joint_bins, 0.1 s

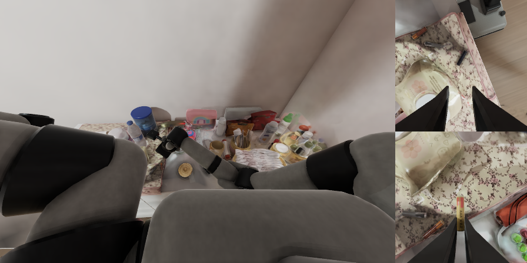R joints -7 -13 -57 -94 -15 74 -22, 419 247 79, 21 51 -83, 91 -41 -2, 9. L joints -5 128 -28 -120 12 -38 -44, 297 386 166, -11 -31 -94, -94 33 0, 29. Torso joints 704. Base. Camera 65 60 604, 70 0 -72, 0 -100 1

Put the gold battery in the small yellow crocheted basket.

111 148 129 112 135 130 111 17 129 121 138 125 119 128 129 85 128 128 128 128
